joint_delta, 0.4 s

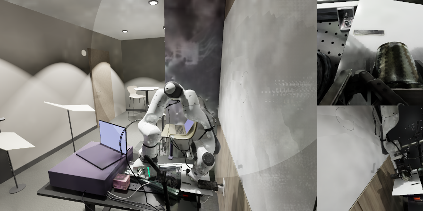R joints 38 24 -53 -147 58 115 11, 326 9 78, -19 62 -76, 97 25 -3, 69. Camera 298 -993 798, -22 95 -22, 98 22 0

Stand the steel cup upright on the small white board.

R542451460480466528539460
